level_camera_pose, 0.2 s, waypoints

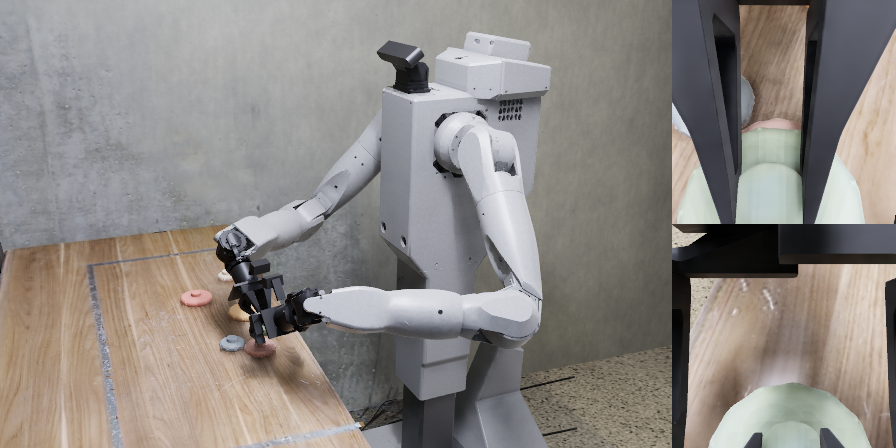R -164 801 1556, 46 58 -68, -83 0 -56, 21. L -154 815 1542, -46 57 68, 83 0 56, 89. Base. Camera 903, 0 34 94, 100 0 0
R459700639546558432417500444021 L461704635454557568583500556089 B500500500

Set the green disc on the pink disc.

R459700639546557432417500444016 L460704637454557568583500556087
